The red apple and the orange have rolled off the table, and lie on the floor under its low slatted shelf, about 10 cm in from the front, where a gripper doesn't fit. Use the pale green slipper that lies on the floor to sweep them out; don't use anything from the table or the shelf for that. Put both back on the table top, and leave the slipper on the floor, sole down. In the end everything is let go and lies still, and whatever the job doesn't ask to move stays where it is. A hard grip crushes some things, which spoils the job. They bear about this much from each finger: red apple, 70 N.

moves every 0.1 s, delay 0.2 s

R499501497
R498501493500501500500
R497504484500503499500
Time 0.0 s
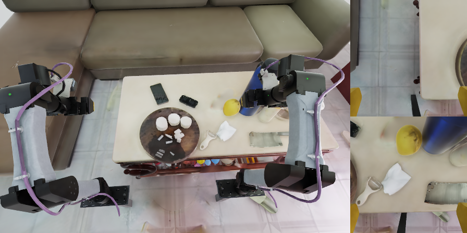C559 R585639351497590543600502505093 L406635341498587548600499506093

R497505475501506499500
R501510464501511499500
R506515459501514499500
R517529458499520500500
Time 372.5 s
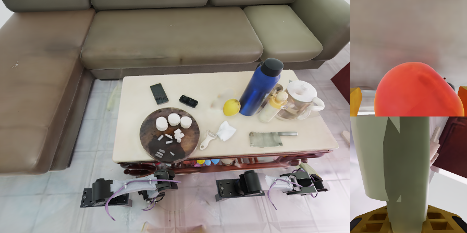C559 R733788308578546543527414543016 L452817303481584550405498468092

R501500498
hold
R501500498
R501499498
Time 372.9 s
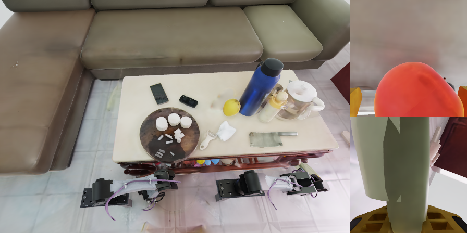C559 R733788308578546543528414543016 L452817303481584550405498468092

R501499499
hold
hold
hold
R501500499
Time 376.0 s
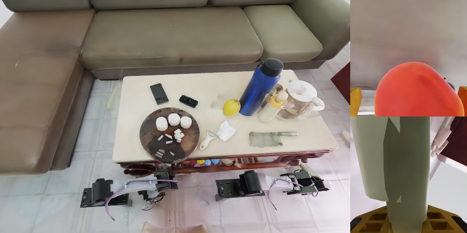C559 R736788303582549529530419550016 L452817303481584550405498468092

R497501508505498501490
R498501505504500501490
R499501502503501501490
hold
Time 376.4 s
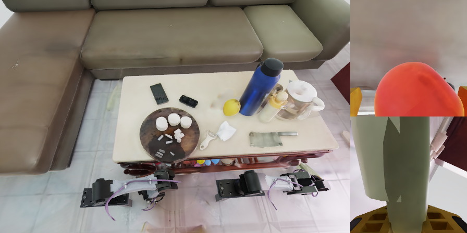C559 R735788305581548534529417549016 L452817303481584550405498468092

R499501498
R500501498
hold
hold
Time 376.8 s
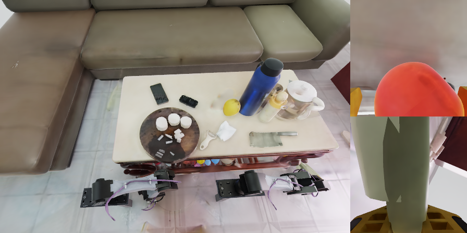C559 R735788305580548535530417547016 L452817303481584550405498468092

hold
hold
hold
hold
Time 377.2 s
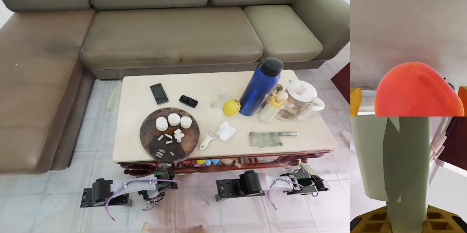C559 R735788305580548535530416546016 L452817303481584550405498468092

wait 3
R502499499499501500490
R503498498498502500490
R505497497497505500490
R507496496496507500490
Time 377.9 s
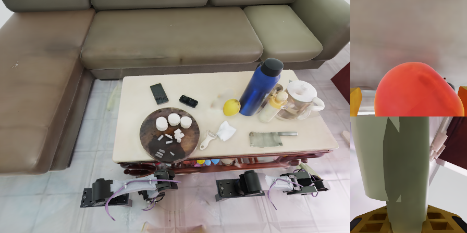C559 R735789304581548534531417546016 L452817303481584550405498468092

R508494498496508501490
R509493500496508502490
R510492503496508503490
R511490503496508503490
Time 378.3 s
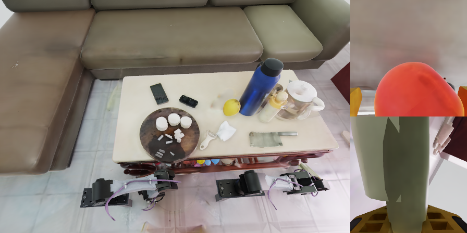C559 R736789302583550526534419547016 L452817303481584550405498468092

R512487502497507503490
R513486502497506502490
R512486500497505502490
R512485500496503501490
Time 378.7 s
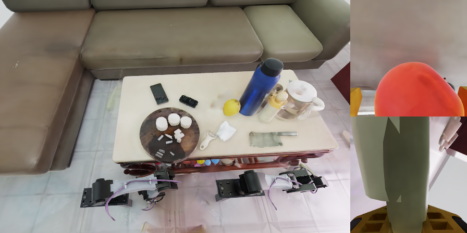C559 R735790303583552521538420547016 L452817303481584550405498468093

R511486499497502501490
R511486499497502501490
R511486499497502501490
R511486500497502500490
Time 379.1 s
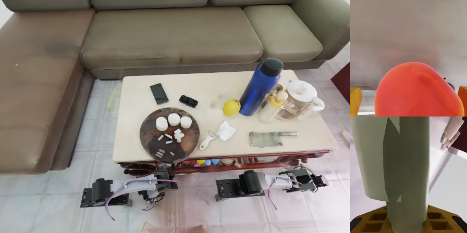C559 R736790303582553519540421546016 L452817303481584550405498468093

R510486499497501500490
R509488499497501499490
R507490498
R505492499
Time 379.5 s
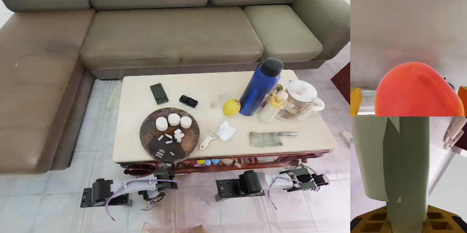C559 R737789303581555517543423547016 L452817303481584550405498468093

R503494501
R503495501
R502496501
R501497502
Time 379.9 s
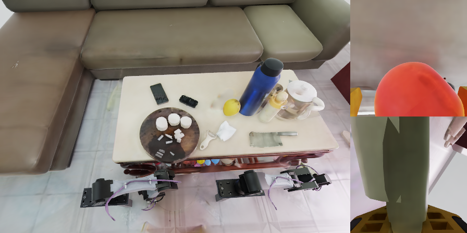C559 R738788303582556515543424548016 L452817303481584550405498468093

R501497502
R501497502
R501497501
R501498501
R501498501
R501498501
hold
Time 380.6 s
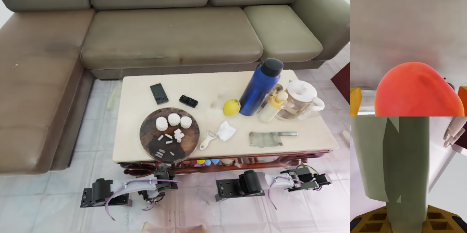C559 R738788303582556515543424549016 L452817303481584550405498468093

R501498501
R500499502
R500499502
hold
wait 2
